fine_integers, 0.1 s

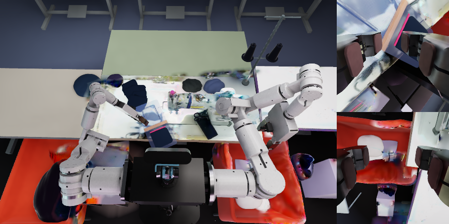R 258 -518 331, -3 -1 -100, 100 2 -3, 101. L 455 184 92, -7 -50 -86, -54 -71 45, 49. Camera -129 -10 1393, 46 2 -89, 2 -100 -1
25805,-51821,33115,-21879,-22377,459,10100,45460,18439,9158,25005,-7661,1159,4891

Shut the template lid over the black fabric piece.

25794,-51825,33098,-21858,-22390,467,10100,46277,19669,9008,24705,-6683,1205,4817
